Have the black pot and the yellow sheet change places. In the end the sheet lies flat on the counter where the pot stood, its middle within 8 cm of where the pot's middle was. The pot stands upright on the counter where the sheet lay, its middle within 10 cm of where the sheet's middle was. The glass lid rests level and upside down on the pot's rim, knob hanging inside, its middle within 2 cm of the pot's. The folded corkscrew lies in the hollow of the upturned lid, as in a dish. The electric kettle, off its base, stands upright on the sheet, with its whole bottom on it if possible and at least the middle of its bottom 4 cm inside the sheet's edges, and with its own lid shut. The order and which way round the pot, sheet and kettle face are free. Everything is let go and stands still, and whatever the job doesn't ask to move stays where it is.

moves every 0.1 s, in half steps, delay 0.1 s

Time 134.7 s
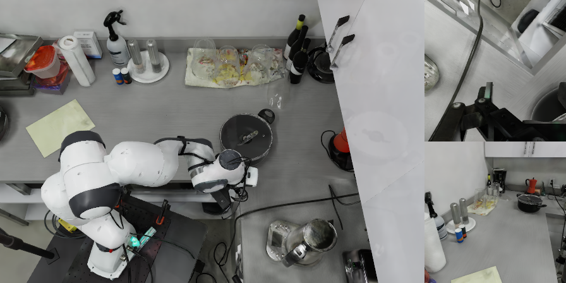C563 R524822359510599507439500579075e427691323

R565458426505496493500
R568458423503496492500
R566460424502496494500
R567462422502496494500
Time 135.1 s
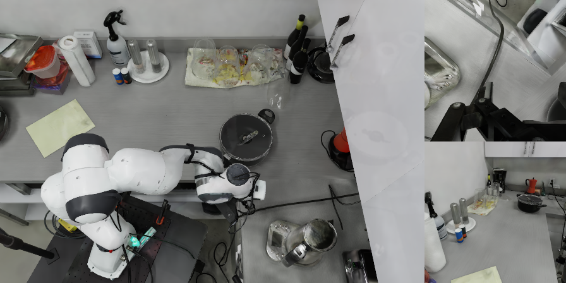C563 R530820347510599509439499580075e428691320

R569462421502494494500
R571466422500494494500
R577468417498496493500
R579470416496496492500
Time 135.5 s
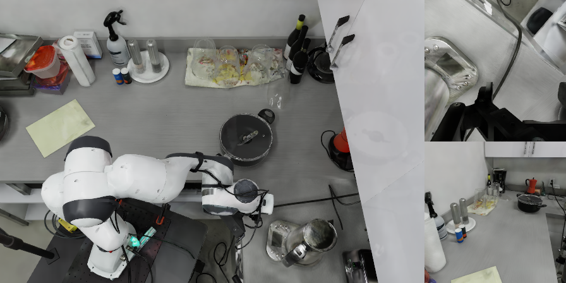C563 R536816336511599511439497579075e429691319

R579472416496496494500
R582472415496496494500
R585472414496496494500
R586474416496496494500
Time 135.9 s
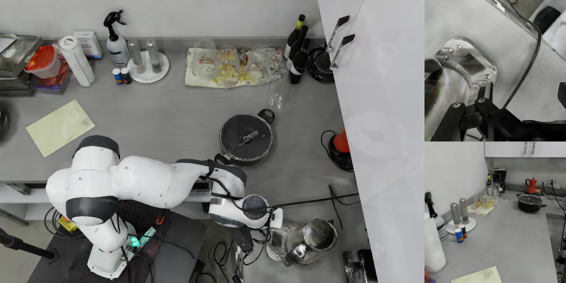C563 R542814324512599512440497580075e432692320

R590476418496494494500
R593476419495494496500
R593478421493494495500
R600480424493496495500
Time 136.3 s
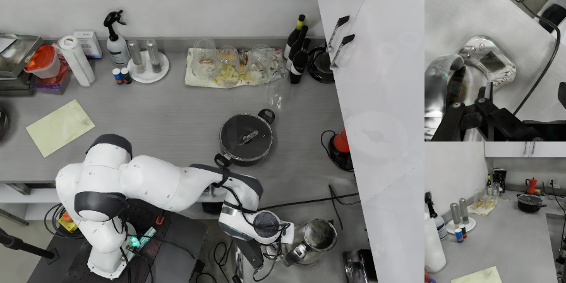C563 R550811313513598513440497580075e438695323

R602482429493496495500
R600486434495494496500
R584492452495494496500
R578494460495494496500
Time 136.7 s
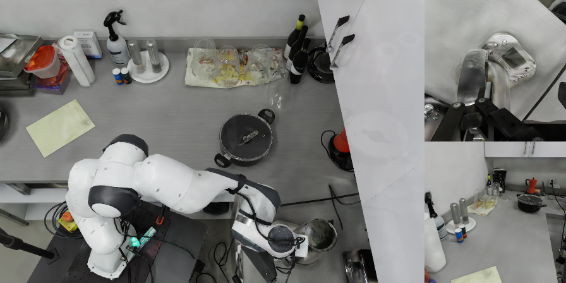C563 R559809303514598513440498580075e445698326

R572496466495494496500
R568494471497494497500
R563494472497494497500
R558494474497494497500
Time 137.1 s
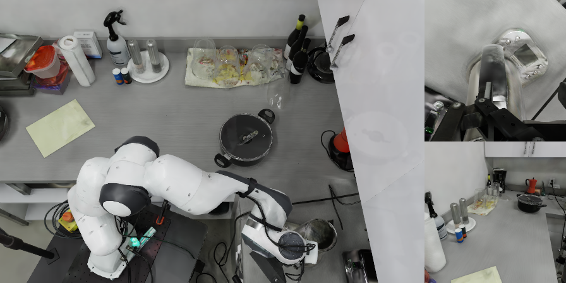C563 R565808299514598512440498580075e451702327

R552494479497494497500
R549496482497494497500
R546496485497494497500
R546496485499494496500
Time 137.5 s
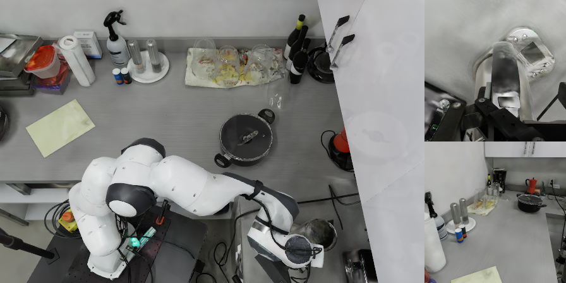C563 R569808296514598512440499580075e454704327

R547496483499496496500
R542498485499496496500
R536498488497494497500
R531500492497494497500
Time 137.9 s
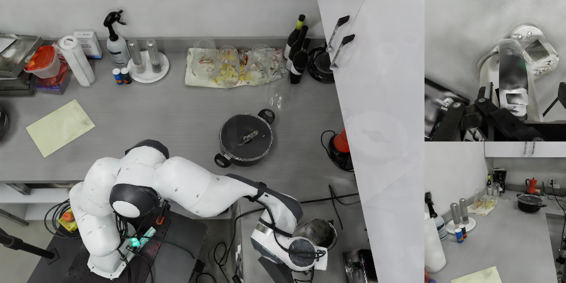C563 R571808295514598512440499580075e456706327

R529500496499494497500
R527498495499494497500
R527498495499494497500
R523498496
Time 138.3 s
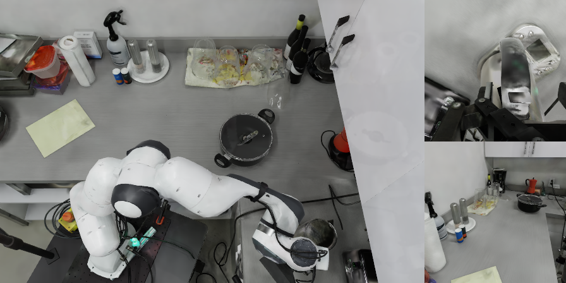C563 R573808294514598512440499580075e457706327

R516500497
R509502499
hold
hold
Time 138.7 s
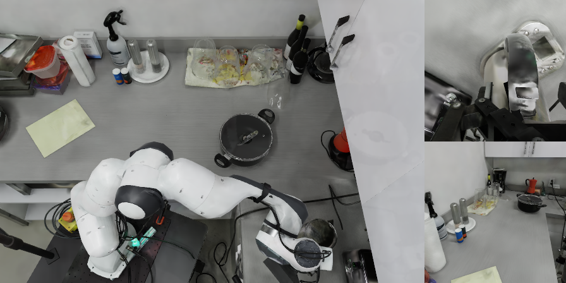C563 R575808294515598511438500579075e459708326

hold
R496498501
R496498501
R496498501
R496498501
R496498501
R496498501
R496498501
R496498501
R496498501
R496498501
R496498501
R496498501
R496498501
R497498501
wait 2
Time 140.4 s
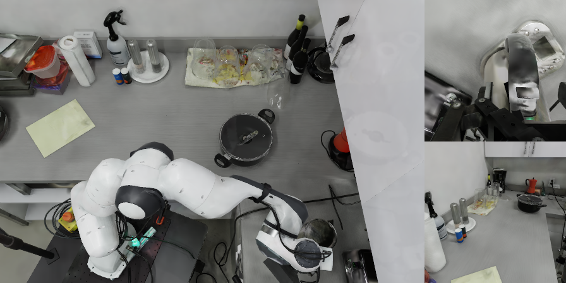C563 R575808294515598511438500579075e459708326

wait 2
R504506506
R507512509
R518526521500496500500
R530540530500494500500
R539554533498492499500
R549564530496492499500
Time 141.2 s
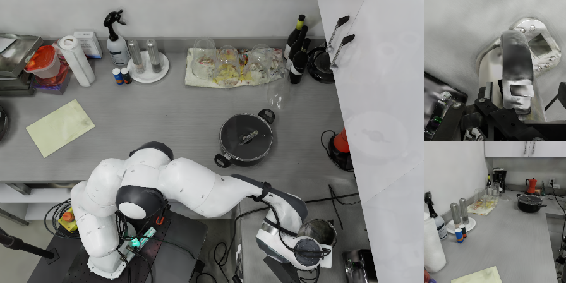C563 R575809297514598514437498578075e460708327

R553566519494494498500
R555566512494496498500
R552562502495498496500
R551558499495498496500
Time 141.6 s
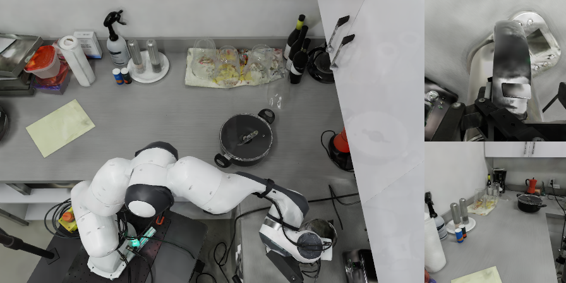C563 R578817303513598514435498576075e463712329

R546548496495500496500
R543540494
R536528494
R532522493
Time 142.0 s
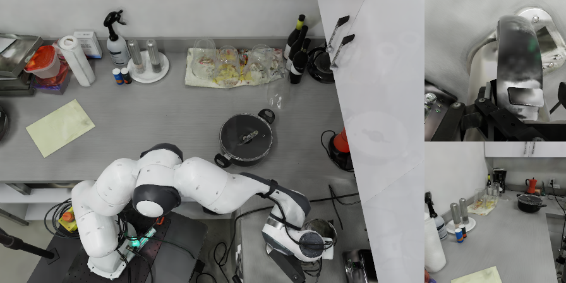C563 R581822304513598514434498576075e466715329

R529518491
R529516491
R527516491
R526516492
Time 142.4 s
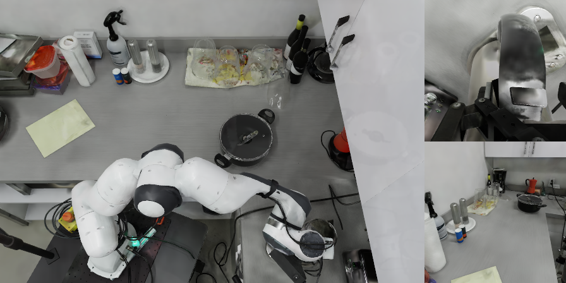C563 R581822304513598513434498576075e467716330

R524516494497500497460
R517514495498500499460
R510508497498500499460
R504500499500500500460
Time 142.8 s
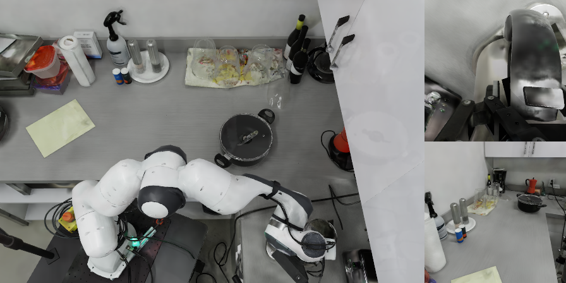C563 R584824303514598512435500576056e469718329

R500496500500500500460
R497496503502500501460
R494498504502498501460
R494498504502498501460
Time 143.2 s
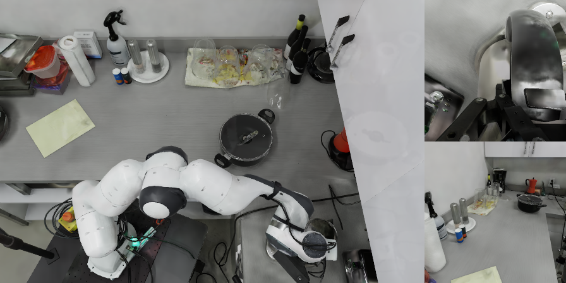C563 R585824302515598512435501576042e470719329

R494498504
R494498504
R494498504
R494498504
R494498504
R494498504
R494498504
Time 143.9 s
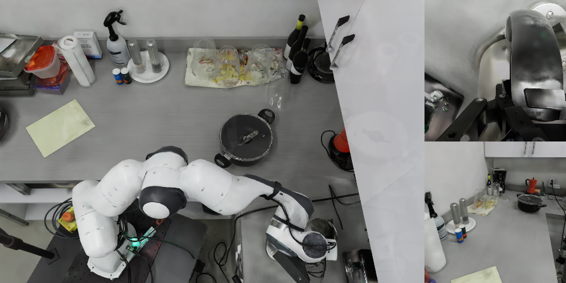C563 R585824302515598512434501575042e470719329

R494498504
R494492504
R494486504
R494472504
R494456504
R490440503499500502461
R487426502499500502462
R470412495497502501462
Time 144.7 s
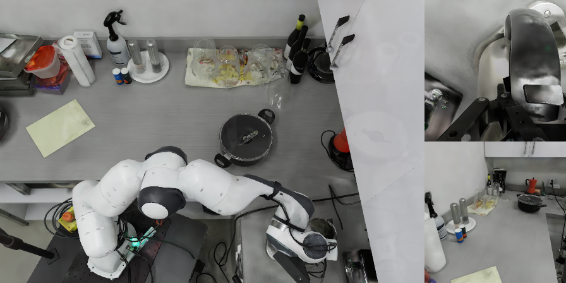C563 R585823302514598513434500575039e469718329

R452400491498502499462
R426396486498506499490
R409396486499512497490
R417406489499514497490
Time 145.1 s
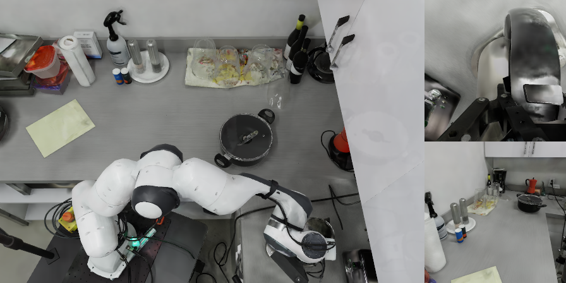C563 R580818301512598512433499574039e465714328

R413406494499520496490
R414406496500524494490
R417408495499526491490
R439418499500522489490
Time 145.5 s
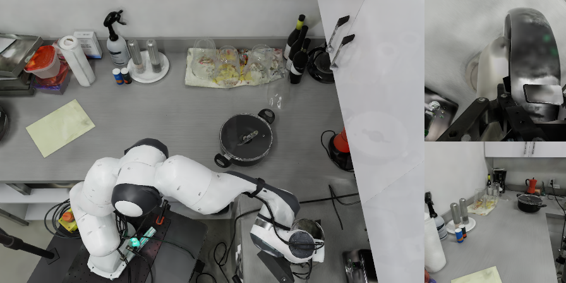C563 R568811300510599511438498579039e455705327

R434414500502524490490
R428408499500530489490
R435410498500530489490
R446412502502526488490
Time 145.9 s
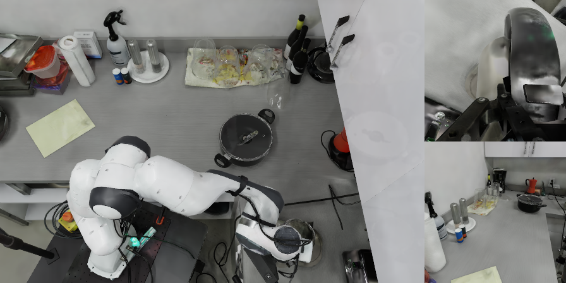C563 R558806299510599508446499584039e444698324

R468426505505518487490
R489438502505512485490
R503448499503510486490
R513452494500508487490
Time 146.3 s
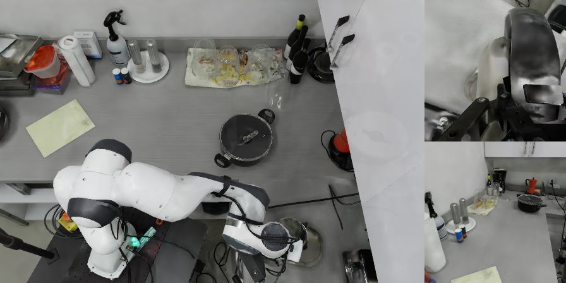C563 R550802300511599509452497588039e435693318

R515454493498508487490
R518452492498506487490
R517454495500506487490
R509464499501504492490
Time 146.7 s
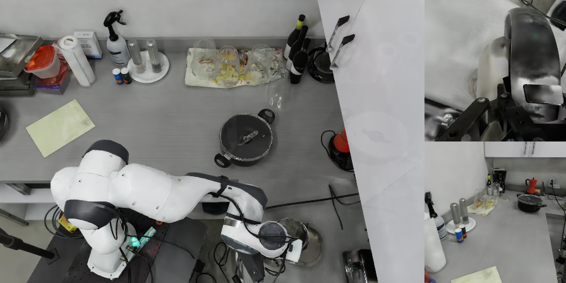C563 R551799299514599508453500588039e433693317

R503478499
R500494500
R499504502
R502508501
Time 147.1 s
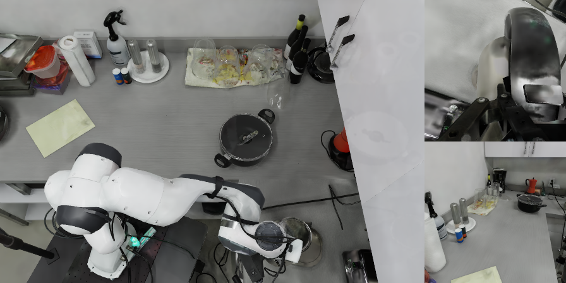C563 R552795299517598509455500589039e430692315

R504506499
R507504498
R508502496
R506502496
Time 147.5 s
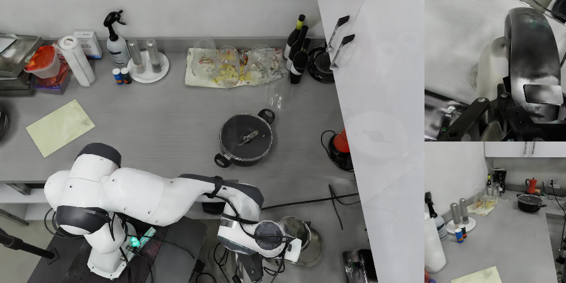C563 R551795300517598509454500589039e430692315

R506502496
R506502496
R506502496
R505500498
R505498498
R503496497
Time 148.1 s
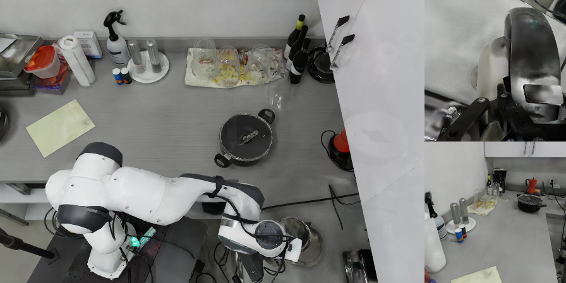C563 R552796300517598508454501589039e431692315

R503496499
hold
hold
hold
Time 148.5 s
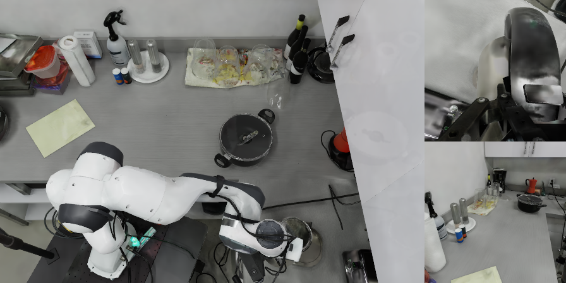C563 R553796299517598507454501589039e431692316

hold
R494496511502498501490
R494492521502494501490
R489480549502486501490
R484466573502480501490
R483468564502482501490
R478462577504480499490
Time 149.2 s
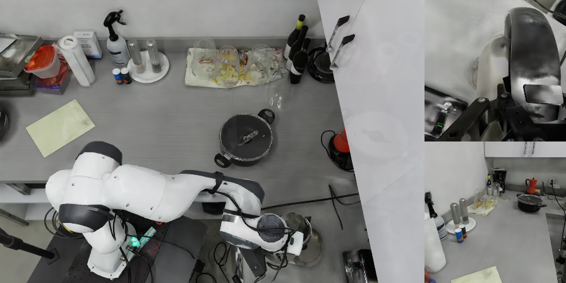C563 R553794304517598507450502587039e430692316

R473460582504478499490
R469460585504476501490
R465464596504474501490
R461468601504474501490
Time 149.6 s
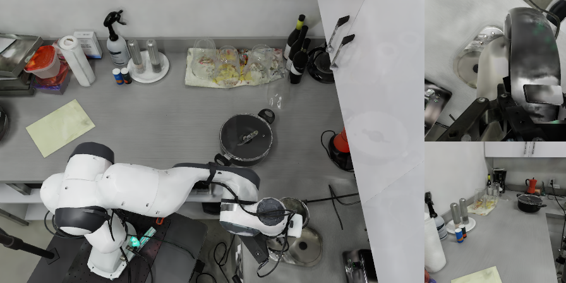C563 R552790315516598509441502581039e427691314

R461472596504474501490
R456476597504474501490
R452480597504474501490
R449484592504474501490
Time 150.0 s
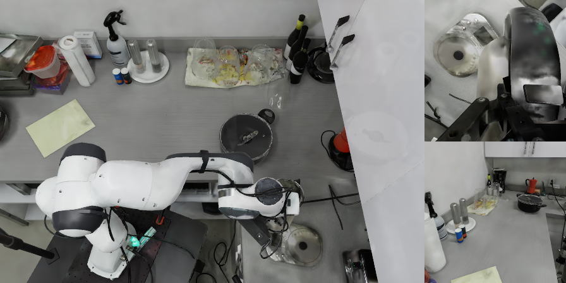C563 R549786328514598511432502573039e425690313

R446486595504474501490
R442488596504472501490
R441488591504472501490
R439490593504472501490
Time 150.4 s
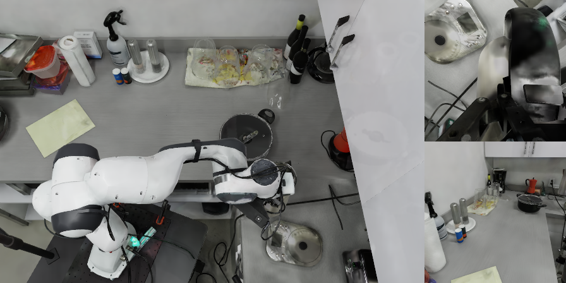C563 R545784341513598512424502565039e423690313

R435490591504470501490
R437492586504472501490
R433494586504470501490
R431496585504468501490
